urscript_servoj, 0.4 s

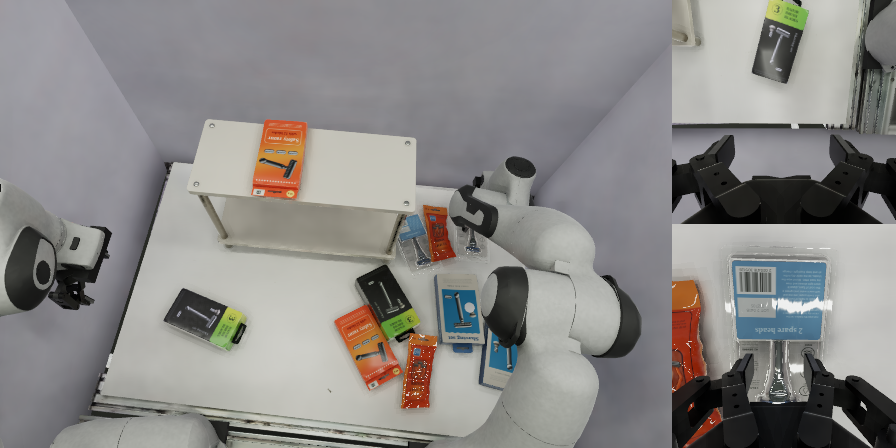R joints -9 39 0 -104 0 142 -53, 642 -399 37, -1 0 -100, -1 -100 0, 46. L joints 9 -45 15 -148 11 104 62, 289 458 366, 0 0 -100, -100 -1 0, 85. Camera 69 -17 1177, 43 2 -90, 10 -100 2
servoj([-0.1499, 0.6802, 0.0039, -1.8086, -0.0066, 2.4849, -0.9197]) # right
rq_move(116) # right
servoj([0.1542, -0.7783, 0.2633, -2.5784, 0.1905, 1.8163, 1.0749]) # left
rq_move(0) # left

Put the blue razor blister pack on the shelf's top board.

servoj([-0.1463, 0.7093, 0.0008, -1.7898, -0.0040, 2.4965, -0.9057]) # right
